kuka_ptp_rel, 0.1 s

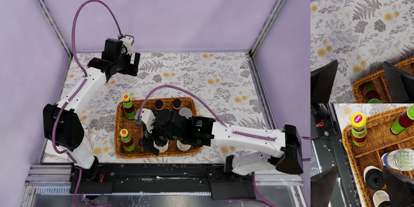R joints 73 73 61 -26 0 0, 103 48 216, 23 76 -61, 96 -28 1, 85. L joints -20 96 87 -31 1 -2, 438 147 235, 73 -26 -63, -33 -94 0, 85. Camera -183 2 953, 51 2 -86, 0 -100 -2

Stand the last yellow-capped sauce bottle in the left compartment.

R: PTP_REL {A1 -0.06, A2 -3.57, A3 -0.59, A4 -2.87, A5 -0.06, A6 0.09}
R: GRIP(85.1)
L: GRIP(85.2)
